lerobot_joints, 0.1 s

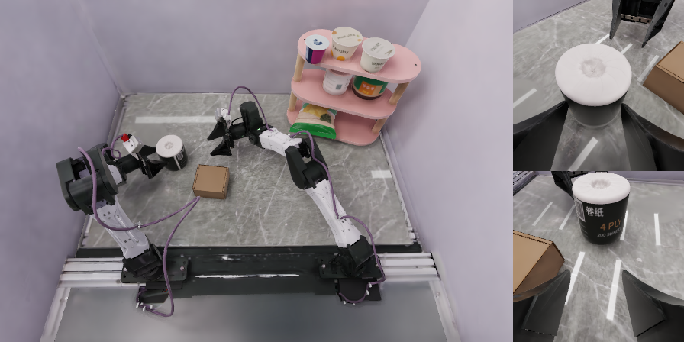R joints 32 157 124 10 -70 -20, 447 154 69, -23 96 -13, 97 23 -3, 74. L joints 28 111 44 31 77 34, 390 336 82, 62 -78 -13, -78 -62 1, 72. Camera -187 17 949, 51 -3 -86, -2 -100 3
{"right_j1.pos": 32.1, "right_j2.pos": 157.3, "right_j3.pos": 124.1, "right_j4.pos": 10.3, "right_j5.pos": -70.0, "right_j6.pos": -19.9, "right_grip.pos": 85, "left_j1.pos": 27.6, "left_j2.pos": 110.5, "left_j3.pos": 44.0, "left_j4.pos": 31.5, "left_j5.pos": 77.4, "left_j6.pos": 33.8, "left_grip.pos": 82}

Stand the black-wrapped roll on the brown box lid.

{"right_j1.pos": 32.1, "right_j2.pos": 156.9, "right_j3.pos": 123.2, "right_j4.pos": 11.2, "right_j5.pos": -69.8, "right_j6.pos": -19.7, "right_grip.pos": 85, "left_j1.pos": 24.0, "left_j2.pos": 112.0, "left_j3.pos": 46.0, "left_j4.pos": 28.5, "left_j5.pos": 77.5, "left_j6.pos": 35.4, "left_grip.pos": 84}
